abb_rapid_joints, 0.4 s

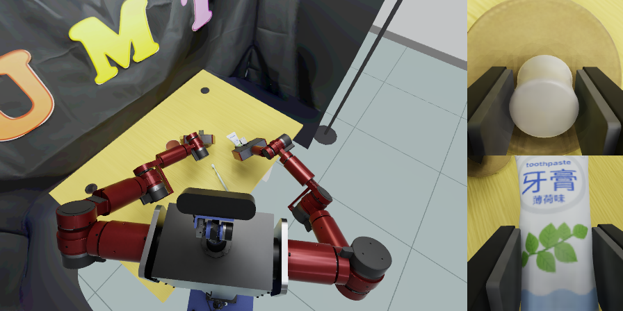R joints 158 -104 31 36 -136 49 7, 575 -31 119, 54 42 -73, 62 -78 0, 32. L joints -137 -110 144 -24 -4 48 -61, 649 179 27, 51 -5 -86, 9 -99 10, 29. Camera -141 -43 1209, 52 3 -85, 10 -99 2
T_ROB_R: MoveAbsJ [158.3,-104.0,30.5,36.2,-135.5,48.9,6.7], vmax, fine, tool0;
T_ROB_R: g_MoveTo 31.8;
T_ROB_L: MoveAbsJ [-137.0,-110.4,143.6,-24.5,-4.1,48.2,-60.7], vmax, fine, tool0;
T_ROB_L: g_MoveTo 28.8;

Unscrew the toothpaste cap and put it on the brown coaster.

T_ROB_R: g_MoveTo 26.4;
T_ROB_L: MoveAbsJ [-137.0,-110.4,143.6,-24.5,-4.2,48.2,-60.8], vmax, fine, tool0;
T_ROB_L: g_MoveTo 41.6;
